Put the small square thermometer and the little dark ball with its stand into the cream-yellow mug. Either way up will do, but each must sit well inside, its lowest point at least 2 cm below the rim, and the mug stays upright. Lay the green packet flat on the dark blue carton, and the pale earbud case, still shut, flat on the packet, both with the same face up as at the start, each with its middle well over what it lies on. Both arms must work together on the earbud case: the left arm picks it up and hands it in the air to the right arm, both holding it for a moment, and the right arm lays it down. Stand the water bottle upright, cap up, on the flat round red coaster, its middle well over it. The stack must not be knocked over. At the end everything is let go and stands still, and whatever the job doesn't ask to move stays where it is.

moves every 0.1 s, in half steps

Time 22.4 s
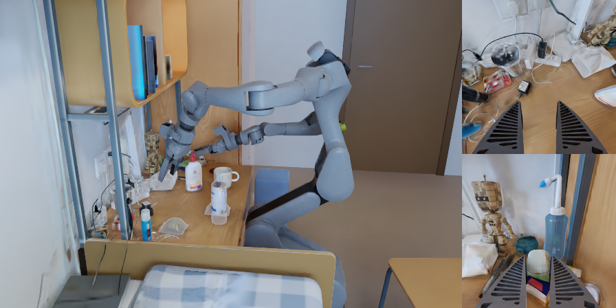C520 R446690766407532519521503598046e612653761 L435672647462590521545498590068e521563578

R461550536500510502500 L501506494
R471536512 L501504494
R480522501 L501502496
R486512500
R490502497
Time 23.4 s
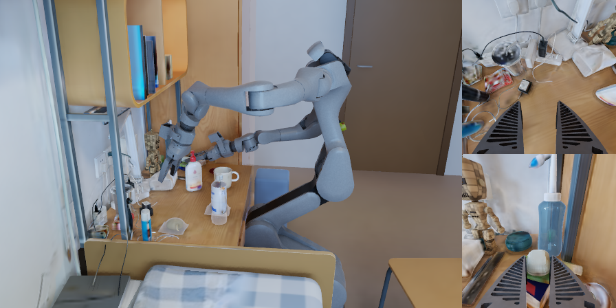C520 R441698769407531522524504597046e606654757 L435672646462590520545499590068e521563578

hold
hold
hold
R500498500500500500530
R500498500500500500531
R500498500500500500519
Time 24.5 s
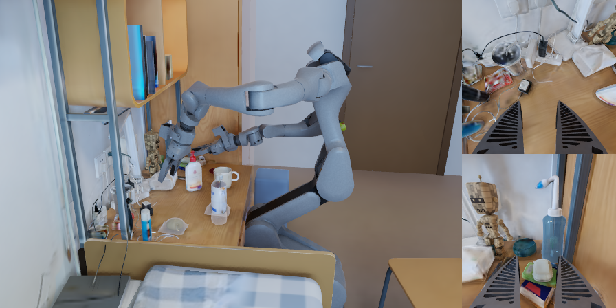C520 R447687764406529518520504598074e613652761 L435672646462590520545499590068e521563578

R571476431498476498509
R574484411498470498509
R576492398500464498510
R575494388498460500507
R572498385498458500509e551460531
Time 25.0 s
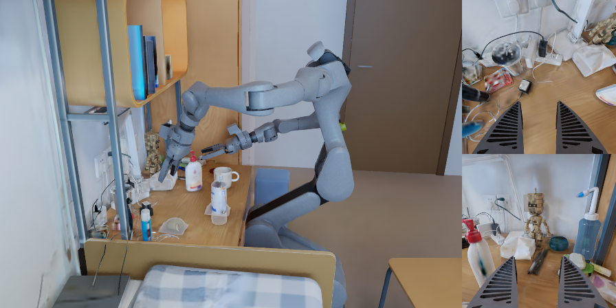C520 R464682738405529488489505599088e628643770 L435672646462590520545499590068e521563578

R570498383500458500507e538466527
R564498380500456502508
R559496376500456502505
R552500373500456500506
R546498370498454502505
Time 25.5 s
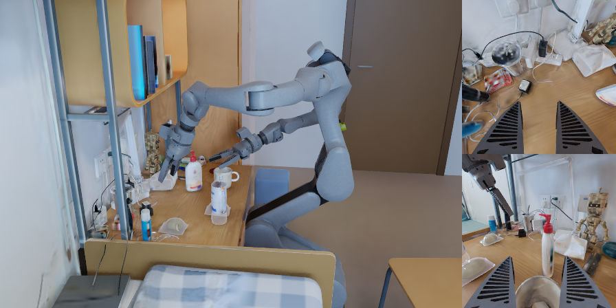C520 R480681704417527451451506587098e630639777 L435672646462590520545499590068e521563578

R534492372499454504505
R528494373501456504500e447526498
R520494374501458504500e435536485
R516496372499458504500
R508494376499456506500
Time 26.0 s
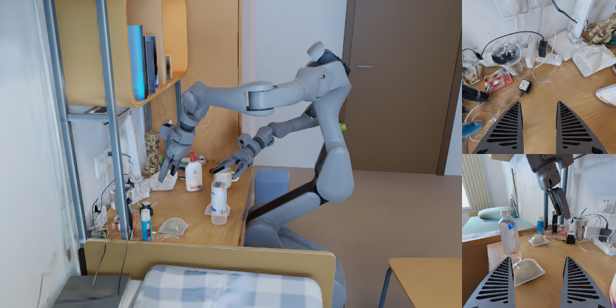C520 R491681668443525421420506559101e615645776 L435672646462590520545499590068e521563578

R502494374499456506500
R494492390501464504500
R490490404501470504500
R492492430499478504500
R491494455499484504500e455512466
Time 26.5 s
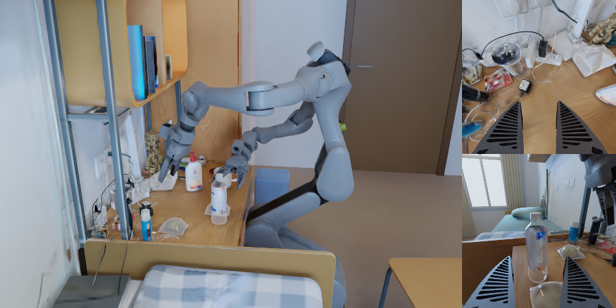C520 R494681644468523408406504534101e595652768 L435672646462590520545499590068e521563578

R495494479500492502500
R497496490
R500500498
R500502500
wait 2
R490506473
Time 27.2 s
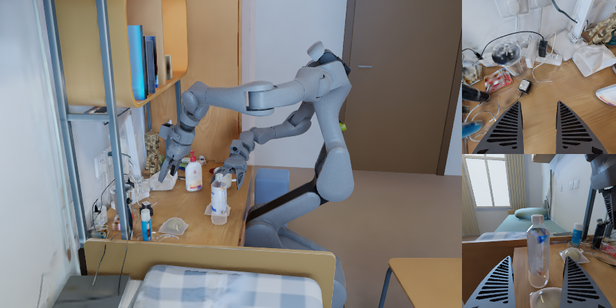C520 R493681641470523407405504532101e592653764 L435672646462590520545499590068e521563578

R482510446
R474506433
R472504429
R473502437
R476502447
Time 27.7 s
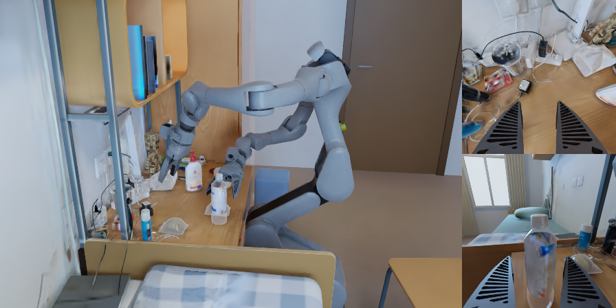C520 R489683625470523407405504531101e585655753 L435672646462590520545499590068e521563578

R483502464
R489500477
R492500489498502500460
R495500495498502500460
R498498498500500500478
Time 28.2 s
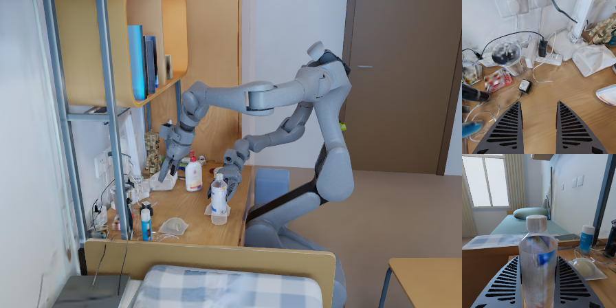C520 R487684621470523407405504532068e583655749 L435672646462590520545499590068e521563578

R500500500500500500493
R500500500500500500493
R500500500500500500493
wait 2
R500466502
R499432504
R491418538498510500490
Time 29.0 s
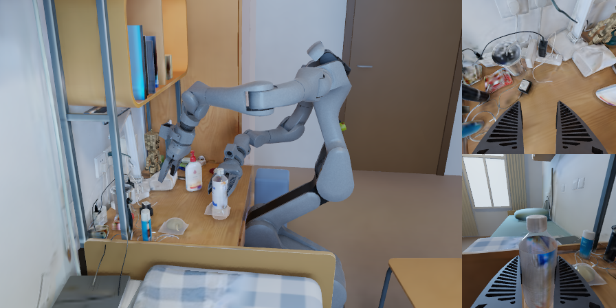C520 R486675622469523408406503533067e584655751 L435672646462590520545499590068e521563578

R488424570498516500490e540502529
R496444598500522498504e564500535
R502454611500524498500
R502462623500526498500
R500468629501528496500
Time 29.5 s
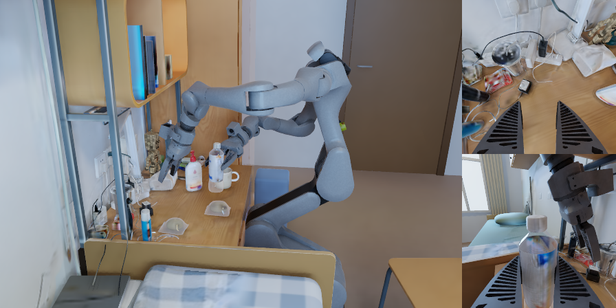C520 R482659649449522416415502552067e598654761 L435672646462590520545499590068e521563578

R503470631501530496500
R505472631499530496500
R505478631499530496500
R505484631499532496500
R505494633499534496500e596476482
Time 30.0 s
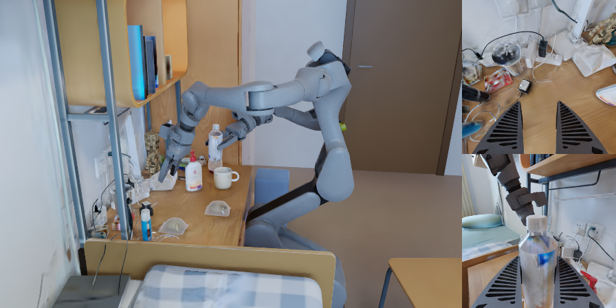C520 R478650685428522435433502575067e618649766 L435672646462590520545499590068e521563578

R503502635497536496500e595476470
R501514635497538496500
R500518637498542498500
R498530640500544498500
R498538638500544498500
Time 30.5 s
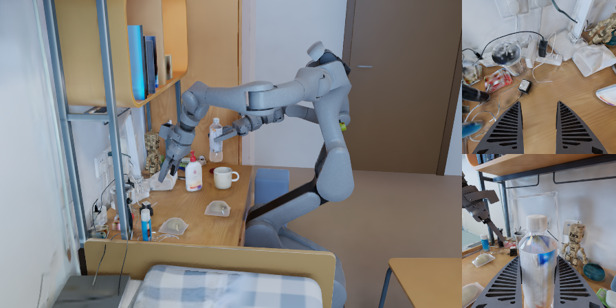C520 R476654721409522464464503593067e638643757 L435672646462590520545499590068e521563578

R498550638500546498500
R498558638498548498500
R500568629498548500500
R500576623498548500500
R500580597498540498500
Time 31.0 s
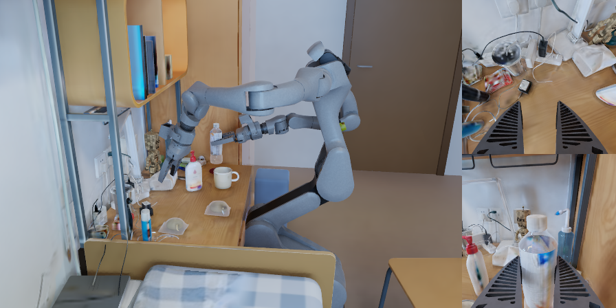C520 R475670754403523504505504600067e644641742 L435672646462590520545499590068e521563578

R499578575500530500500
R498560541500516502500
R498546516500506500500e487508480
R497520507
R496502503
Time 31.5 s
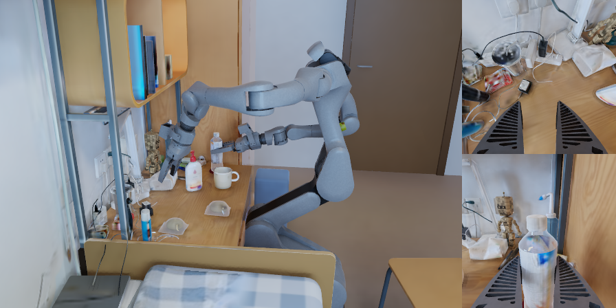C520 R474682762404523514515504599067e641643736 L435672646462590520545499590068e521563578

hold
hold
R498498500500500502534
R500498500500500500534
R502500500500500500521
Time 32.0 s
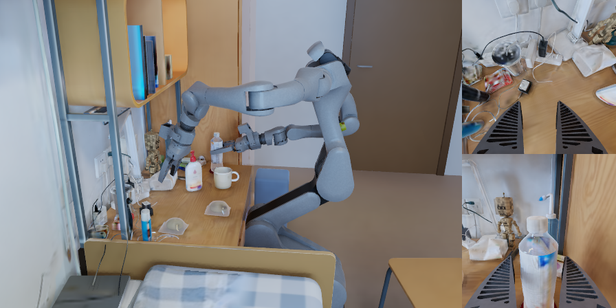C520 R474682762404523514515504599098e642642736 L435672646462590520545499590068e521563578

hold
R538492495
R571480490
R596478490
R604480489
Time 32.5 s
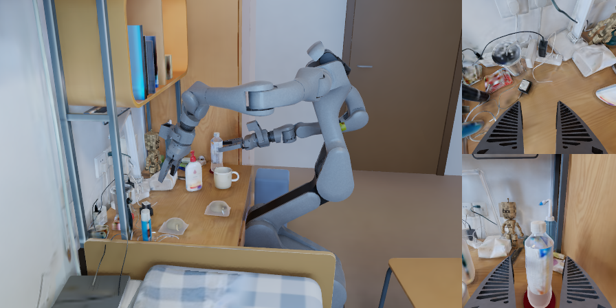C520 R487677760403522514515504599099e652634735 L435672646462590520545499590068e521563578

R591486489
R576490493
R542496498
R516502500
R504500501
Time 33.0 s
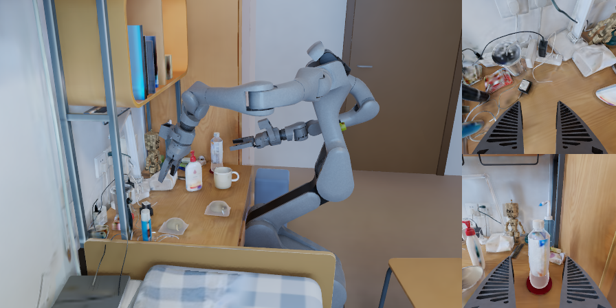C520 R498675758404522514515504599099e662623733 L435672646462590520545499590068e521563578

R504500501
R504500501
hold
hold
hold
hold
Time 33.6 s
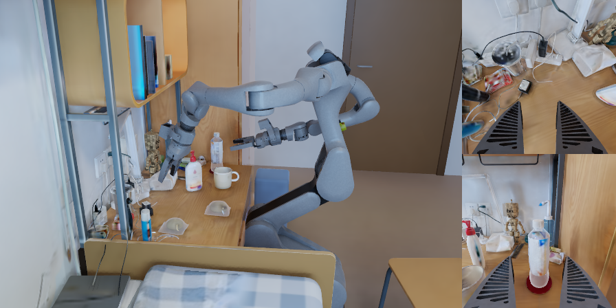C520 R499675758404523514515504599099e662622733 L435672646462590520545499590068e521563578

hold
hold
hold
hold
hold
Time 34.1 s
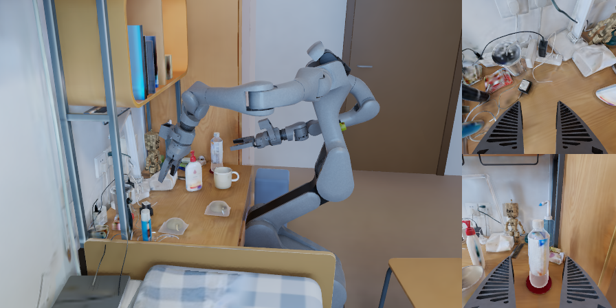C520 R499675758404523514515504599099e662622733 L435672646462590520545499590068e521563578

hold
hold
hold
hold
hold
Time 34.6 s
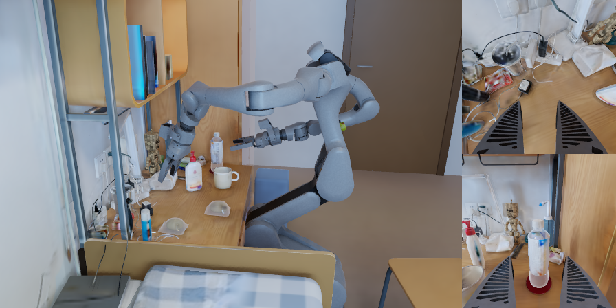C520 R499675758404523514515504599099e662622733 L435672646462590520545499590068e521563578

done
